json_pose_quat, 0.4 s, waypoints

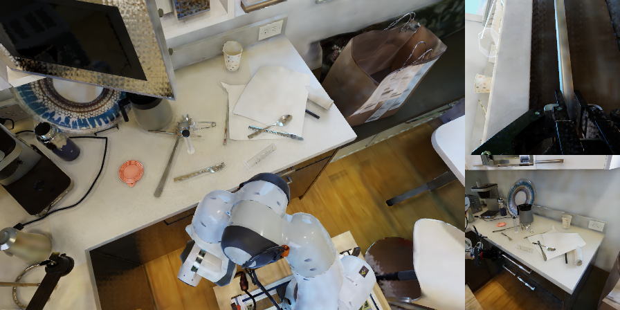R 427 136 -78, 71 -69 -16, -22 -1 -97, 15. Camera 108 236 1030, 40 -15 -90, -35 -94 0
{"arm": {"position": [0.427, 0.136, -0.078], "rotation": [0.202, -0.351, 0.675, -0.617], "gripper": 0.015}}

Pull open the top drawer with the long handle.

{"arm": {"position": [0.360, 0.133, -0.076], "rotation": [0.127, -0.416, 0.685, -0.584], "gripper": 0.000}}
